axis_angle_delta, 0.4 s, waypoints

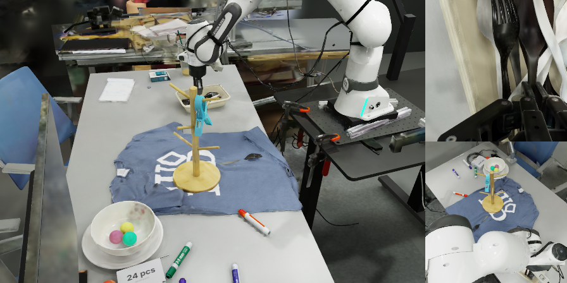R 512 -404 32, 1 0 -100, 13 99 0, 8. Camera 918 1086 892, -25 -78 -58, -95 30 0

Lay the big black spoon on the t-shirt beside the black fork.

position: -0.3 0.7 5.7; rotation: 0.22 0.80 0.56 0.9; gripper: 0.0
